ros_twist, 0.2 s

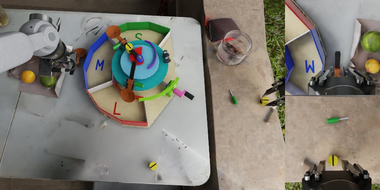R 461 -487 29, -2 27 -96, 100 2 -2, 39. L 567 261 71, 27 0 -96, 3 100 0, 22. Camera 122 -27 896, 37 1 -93, 4 -100 0

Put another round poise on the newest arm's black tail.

right_twist: {linear: {x: 0.000, y: 0.000, z: 0.000}, angular: {x: 0.00, y: 0.00, z: 0.00}}
right_gripper: {position: 0.039}
left_twist: {linear: {x: 0.000, y: 0.000, z: 0.000}, angular: {x: 0.00, y: 0.00, z: 0.00}}
left_gripper: {position: 0.021}
